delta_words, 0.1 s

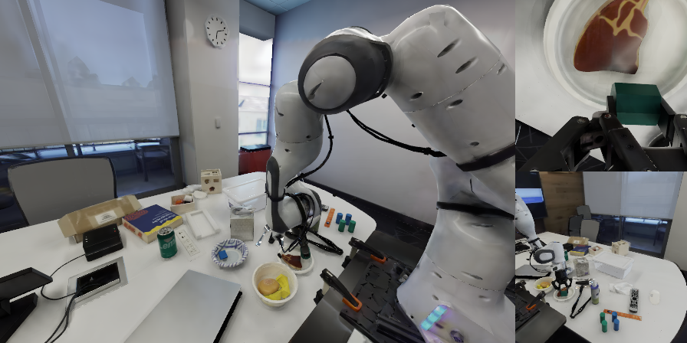R 218 559 592, 31 95 1, 5 -2 100, 41. Camera 611, 1 34 94, 100 -4 0

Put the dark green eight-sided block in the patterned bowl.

R left 44 up 63 near 13 tipnear 1 cw 1 close 40
